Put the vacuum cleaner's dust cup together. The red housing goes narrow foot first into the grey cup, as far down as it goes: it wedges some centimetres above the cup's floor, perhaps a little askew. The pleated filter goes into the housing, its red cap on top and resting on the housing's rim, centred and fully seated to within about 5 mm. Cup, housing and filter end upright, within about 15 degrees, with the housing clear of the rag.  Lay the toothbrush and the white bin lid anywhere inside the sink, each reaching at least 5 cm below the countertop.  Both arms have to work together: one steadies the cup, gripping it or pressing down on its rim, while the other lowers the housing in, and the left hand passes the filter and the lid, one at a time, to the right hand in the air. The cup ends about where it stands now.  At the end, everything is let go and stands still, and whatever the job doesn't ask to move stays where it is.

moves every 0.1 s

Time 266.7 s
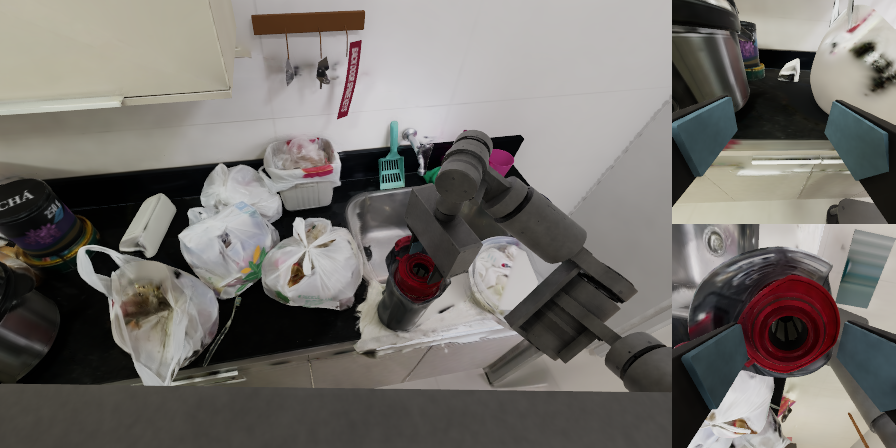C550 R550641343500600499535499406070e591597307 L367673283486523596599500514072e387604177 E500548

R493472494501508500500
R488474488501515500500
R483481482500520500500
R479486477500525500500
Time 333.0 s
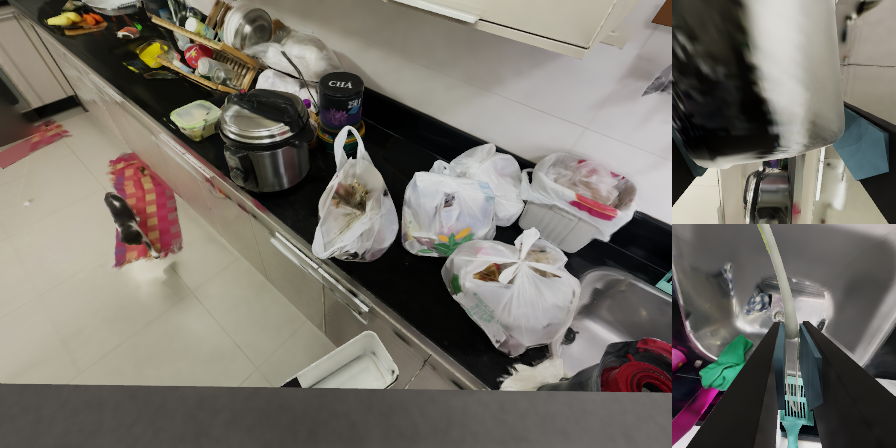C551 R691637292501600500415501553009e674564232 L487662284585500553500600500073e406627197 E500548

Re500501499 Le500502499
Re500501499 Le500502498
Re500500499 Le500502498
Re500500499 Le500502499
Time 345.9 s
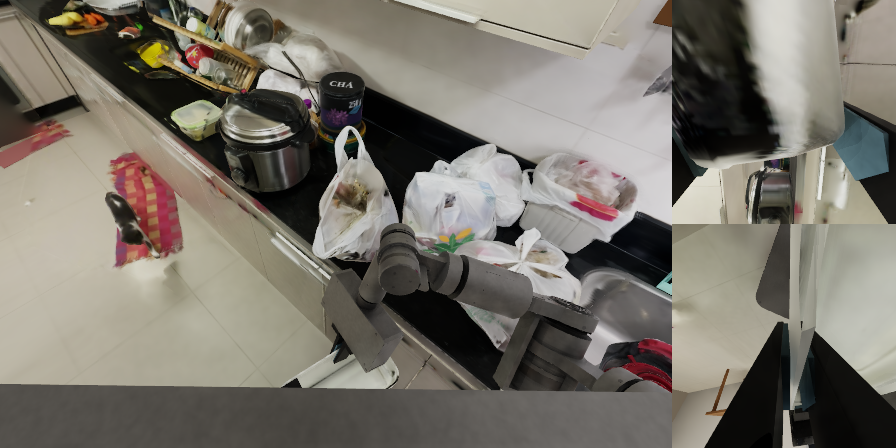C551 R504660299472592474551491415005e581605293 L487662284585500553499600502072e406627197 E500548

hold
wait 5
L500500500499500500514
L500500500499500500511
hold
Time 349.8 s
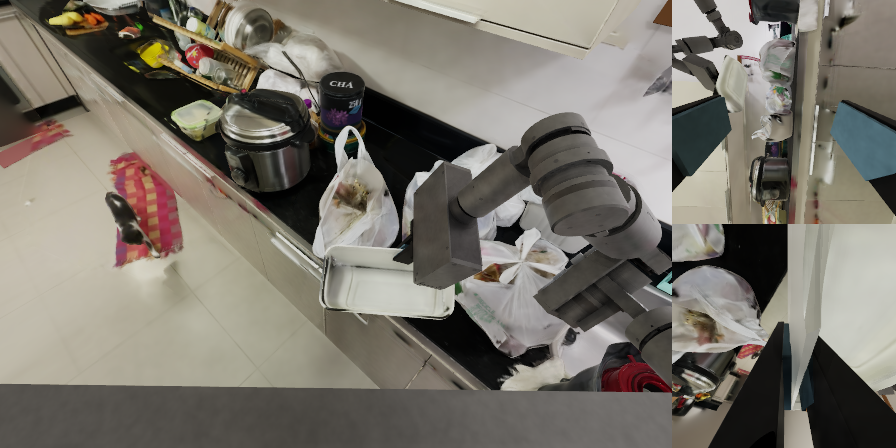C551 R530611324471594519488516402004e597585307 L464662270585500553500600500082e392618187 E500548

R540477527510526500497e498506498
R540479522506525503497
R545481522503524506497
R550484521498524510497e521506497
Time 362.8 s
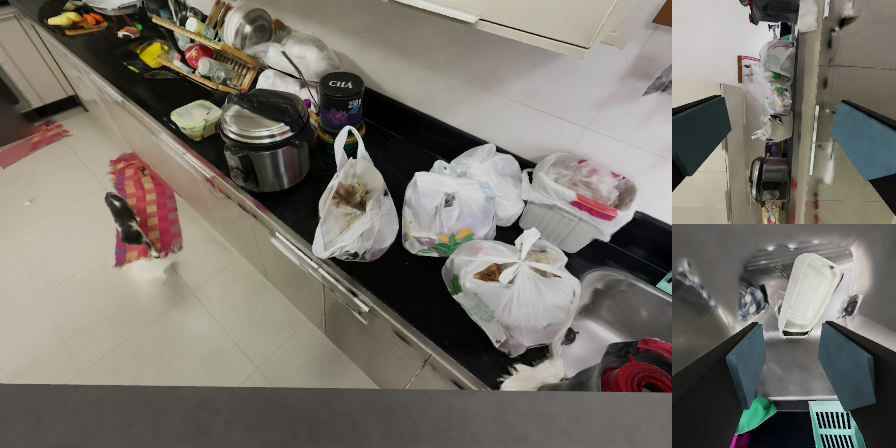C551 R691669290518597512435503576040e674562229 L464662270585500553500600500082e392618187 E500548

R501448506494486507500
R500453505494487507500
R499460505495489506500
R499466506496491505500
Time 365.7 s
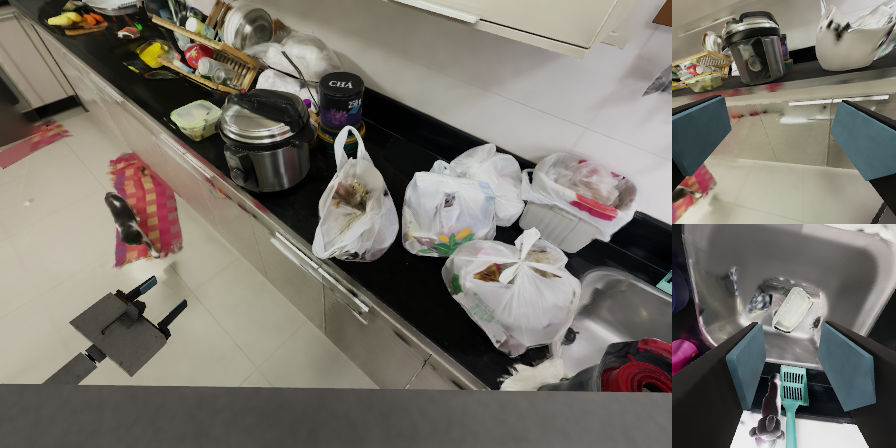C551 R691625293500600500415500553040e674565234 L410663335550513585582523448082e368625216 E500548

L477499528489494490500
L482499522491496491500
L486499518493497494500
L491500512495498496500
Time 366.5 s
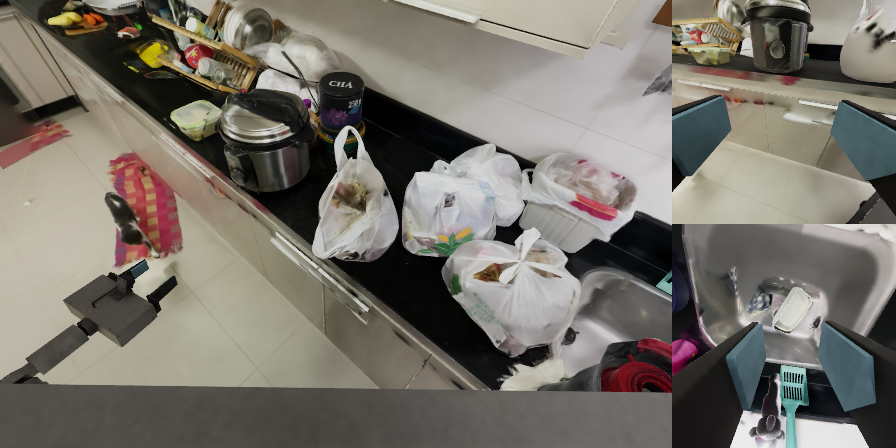C551 R691625293500600500415500553040e674565234 L401662347545521587588501453082e361622226 E500548

hold
B500501495
B501501489
B502501484
B503502482
B504502481
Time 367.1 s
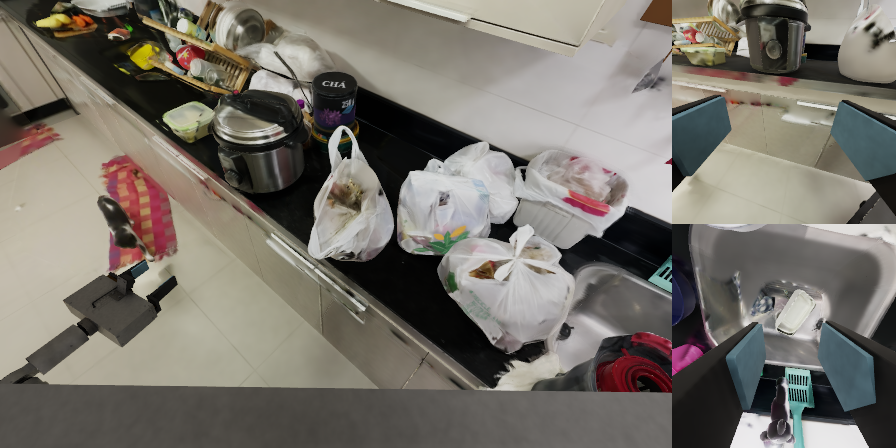C551 R691625292500600500415500553040e674565233 L401662348546521586588501453082e361622227 E500548

B504502480
B504501480
B504501480
B505501480
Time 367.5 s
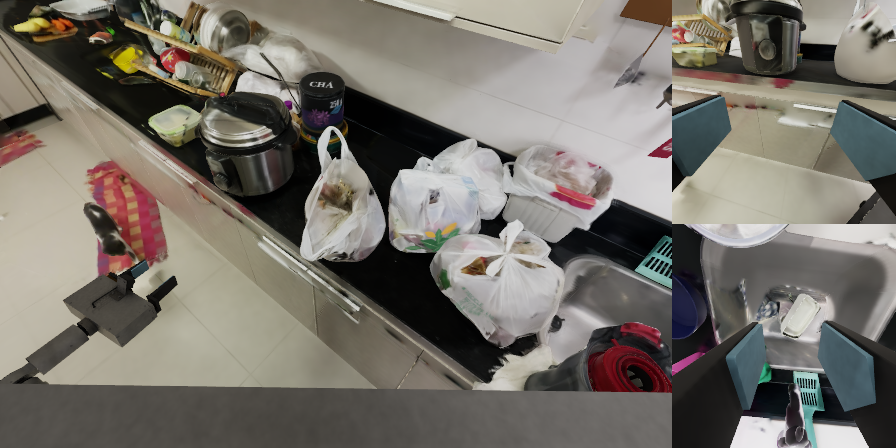C551 R691625293500600500415500553040e674565234 L401662347545521587588501453082e361622226 E500548

B505501480
B505501480
B505501480
B505501480
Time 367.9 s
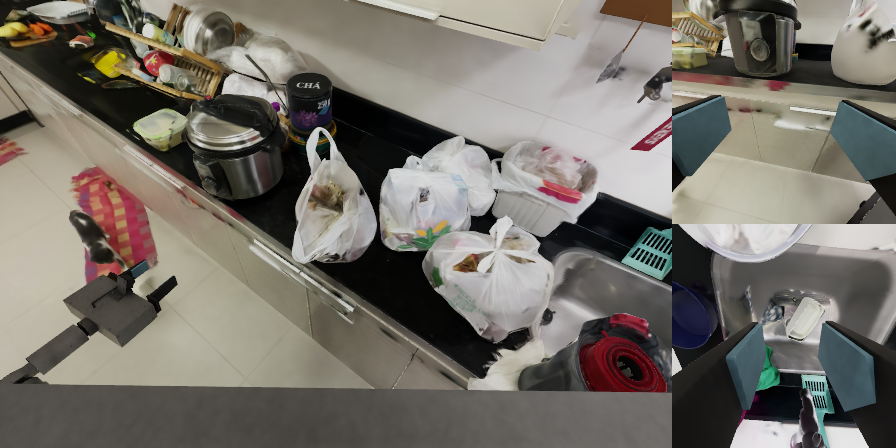C551 R691625292500600500415500553040e674565233 L401662348546521586588501453082e361622227 E500548

B505501480
B505501480
B505501480
B505501480
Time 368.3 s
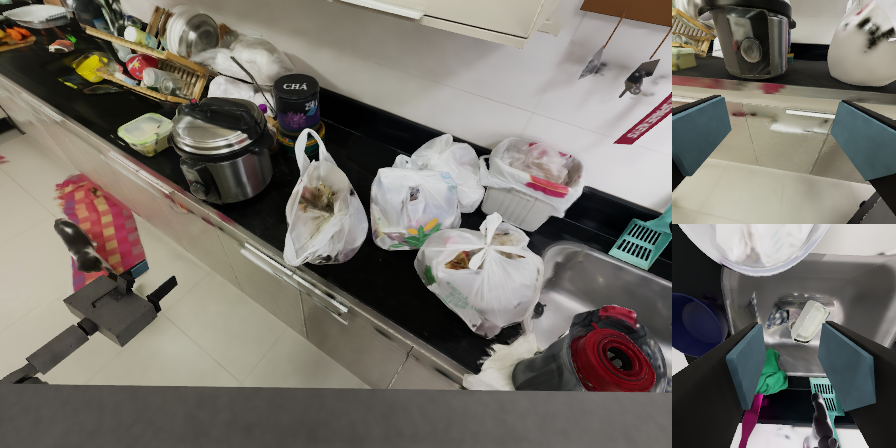C550 R690626293500600500415500553040e673567234 L400664348546521586588501453082e360624227 E500548

B505501480
B505501480
B505501480
B505501480
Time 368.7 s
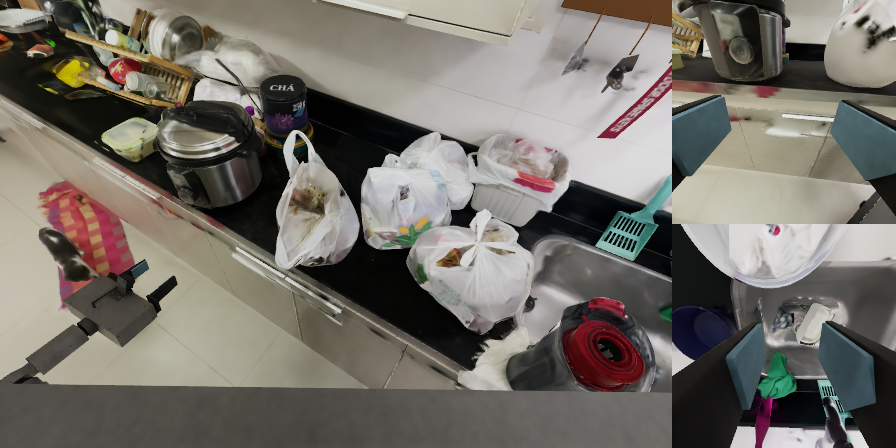C550 R688624294500600500415500553040e671564236 L398661350546521586588501453082e358621229 E500548

B504501480
B504501480
B505501480
B505501480
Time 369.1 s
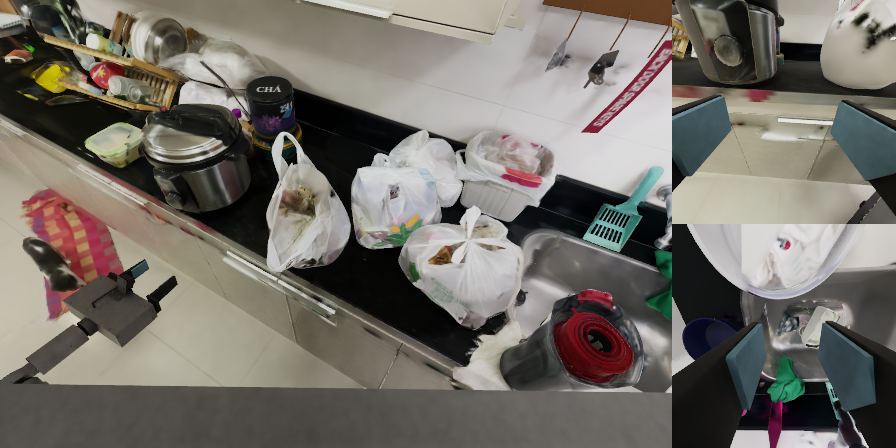C550 R689627294500600500415500553040e672567235 L399664349546521587588501453082e359624228 E500548

B505502480
B505502480
B505502480
B505501480
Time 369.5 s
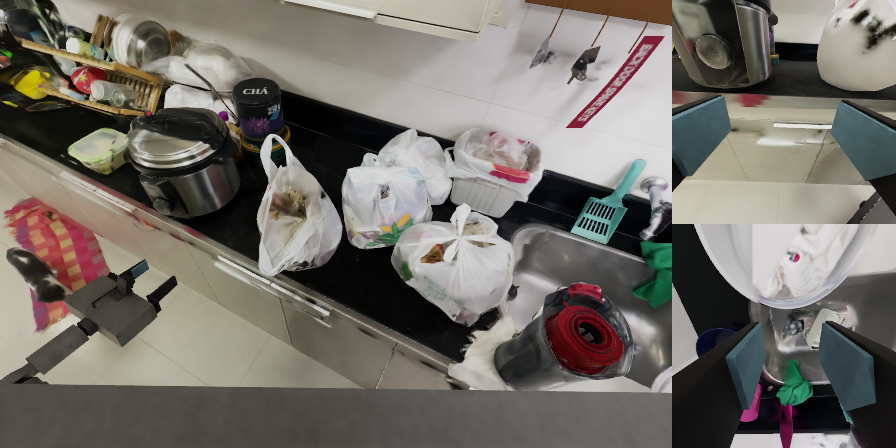C550 R689627294500600500415500553040e672567235 L399664349546521587588501453082e359624228 E500548

B505501480
B505501480
B505501480
B505501480
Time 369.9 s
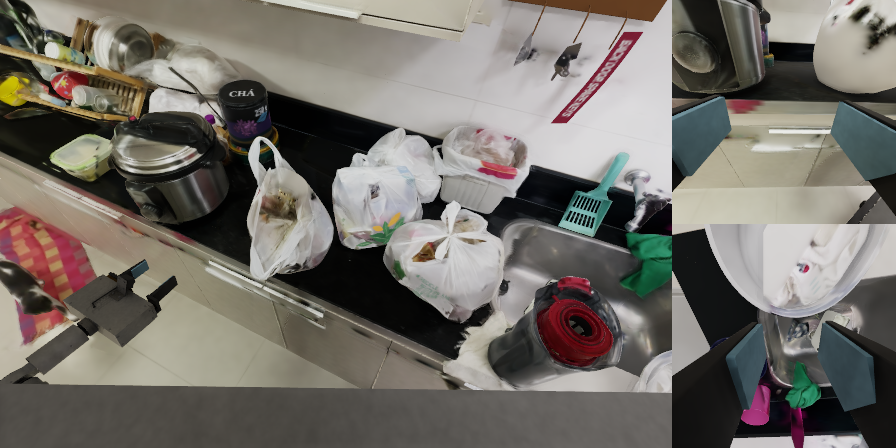C550 R688623297500600500414500551040e672563239 L398660348544521587589501455082e360620226 E500548

B504501480
B504502480
B504502480
B505502480
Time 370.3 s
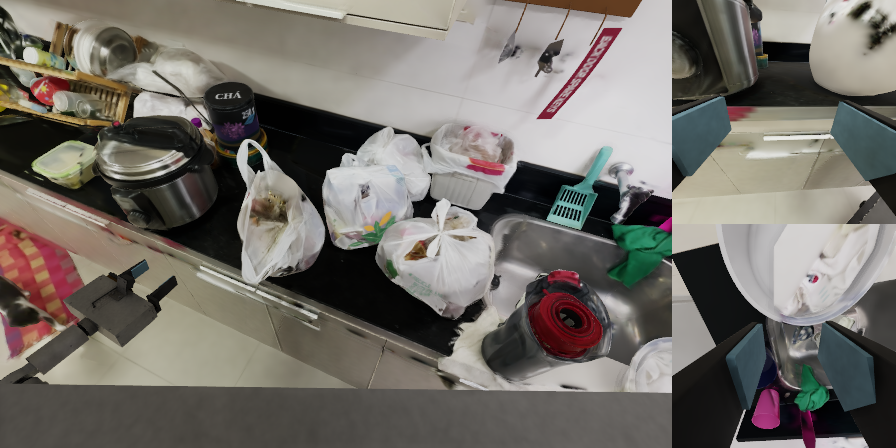C550 R689623296500600500414500552040e672563238 L399660348545521587589501454082e360620227 E500548

B505501480
B505501480
B505501480
B505502480
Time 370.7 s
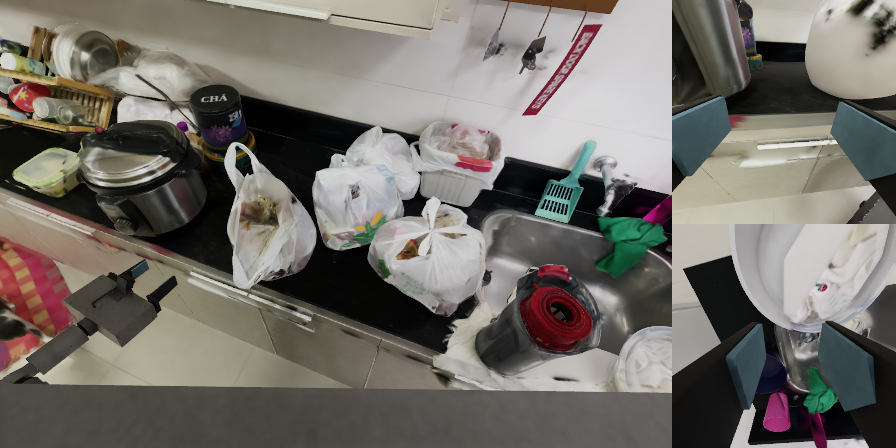C550 R688623297500600500414500551040e672563239 L398660348544521587589501455082e360620226 E500548

B505502480
B505502480
B504501486
B503501491
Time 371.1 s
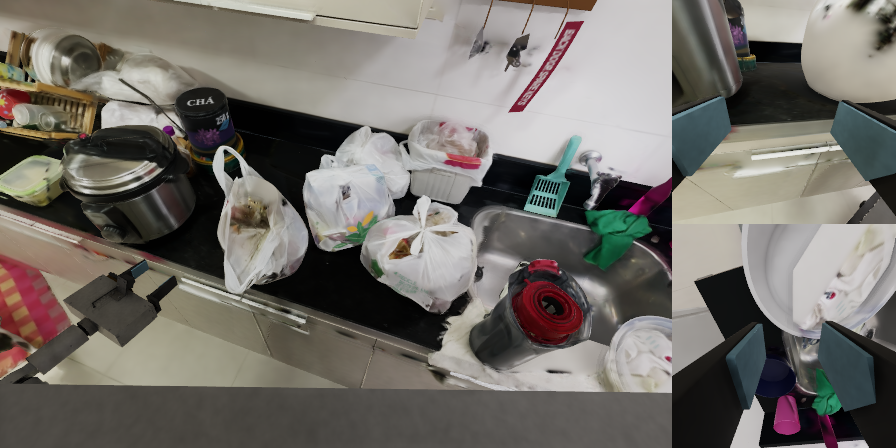C550 R689626296500600500415500552040e673566237 L400663349545521587589501454082e360623228 E500548

hold
hold
hold
hold
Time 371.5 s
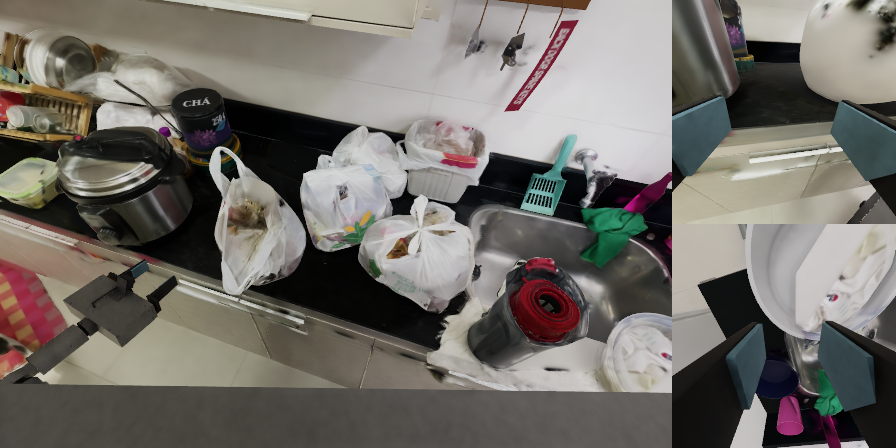C550 R689626296500600500415500552040e673566237 L399663349545521587589501454082e360623228 E500548

hold
L501501504
L503503508
L507505518
L510506527
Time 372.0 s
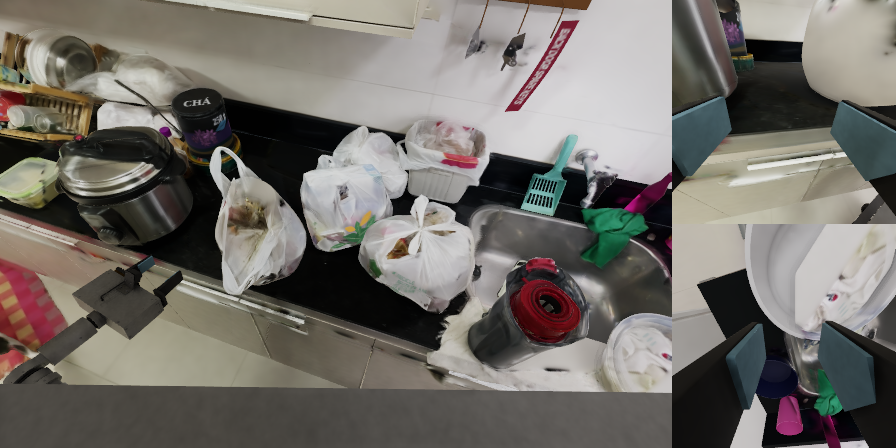C550 R689626296500600500415500552040e673566237 L401665355545521587589501454082e362625234 E500548

L513506535500499500500
L516508541
L515507539
L513505535500500500500
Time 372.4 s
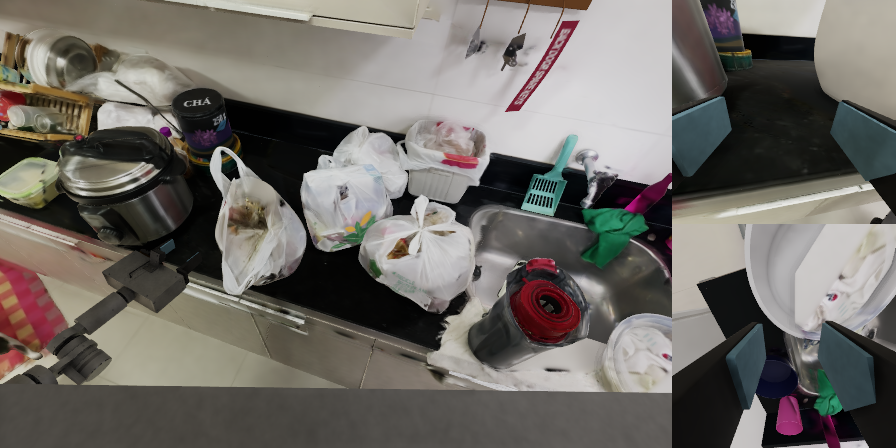C550 R689626296500600500415500552040e673566237 L407669369544522587589500455082e367628247 E500548

L511504530
L511502527
L511502526
L510502525
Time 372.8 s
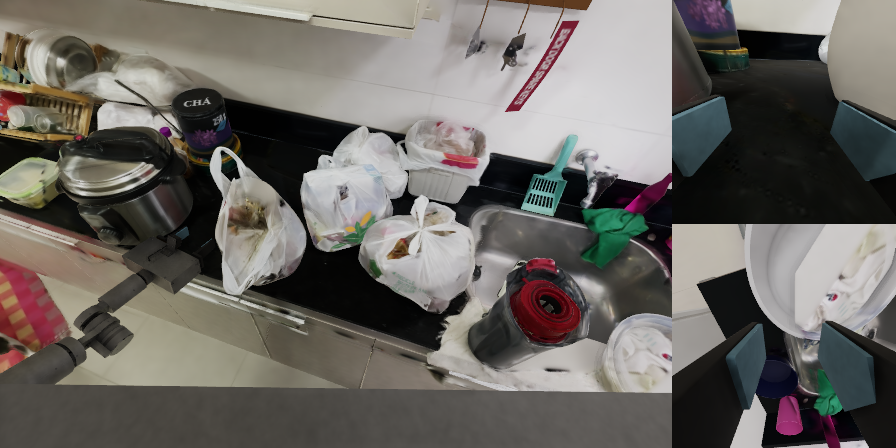C550 R689626296500600500415500552040e673566237 L412671382544522587589500455082e374628261 E500548

L509502521
L509501518
L508500511
L507500505
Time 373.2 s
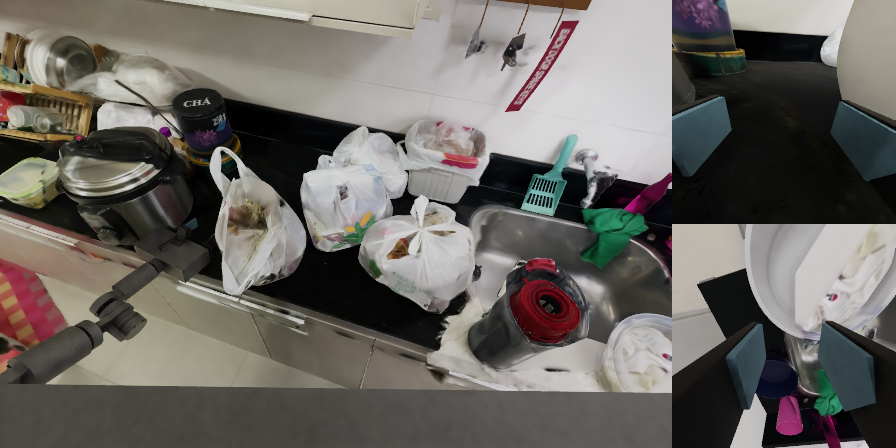C550 R689626296500600500415500552040e673566237 L415670389544522587589500455082e377627268 E500548

L507500500
L508500498
L508500498
L507500498
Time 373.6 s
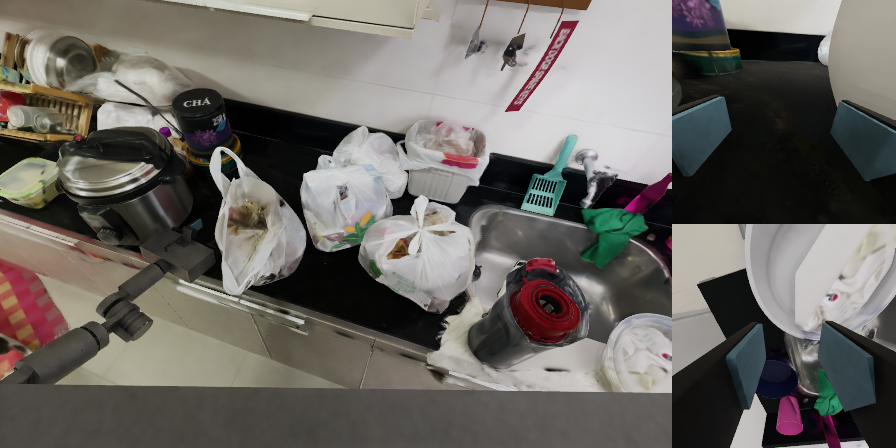C550 R689626296500600500415500552040e673566237 L419671388544522587589500455082e380628267 E500548

L507501498
L507501497
L506500498
L506500498
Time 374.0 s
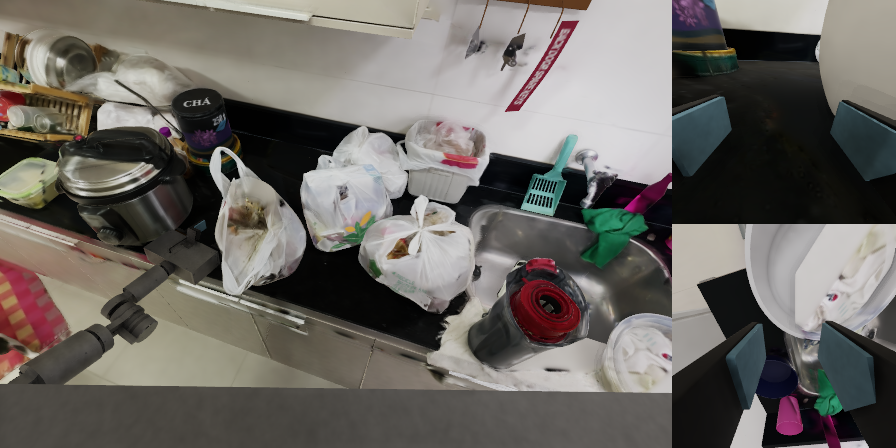C550 R689626296500600500415500552040e673566237 L422671387544522587589500455082e381629266 E500548

L503500499
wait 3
L502501499
L504501499
L506500498
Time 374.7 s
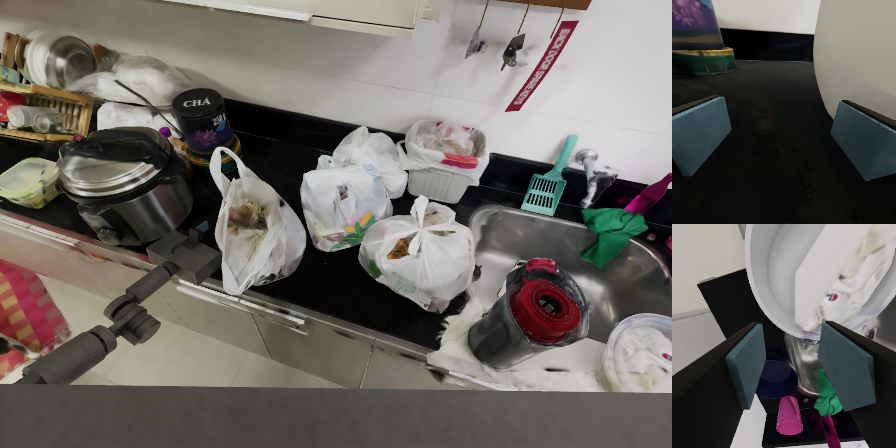C550 R689626296500600500415500552040e673566237 L423671387544522587589500455082e382629266 E500548

L506500498
L505501498
L505501498499500500500
L505500498
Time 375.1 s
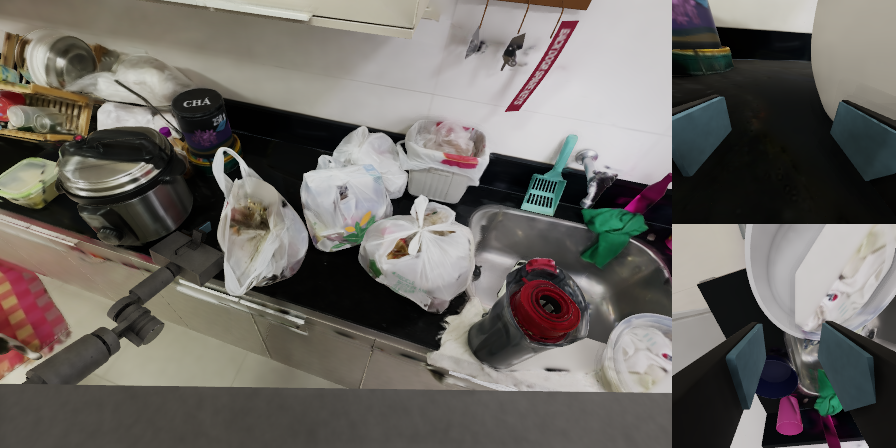C550 R689626296500600500415500552040e673566237 L425671386544522587589500455082e384630264 E500548

L506500498
L505501498
L504501498
L502500499
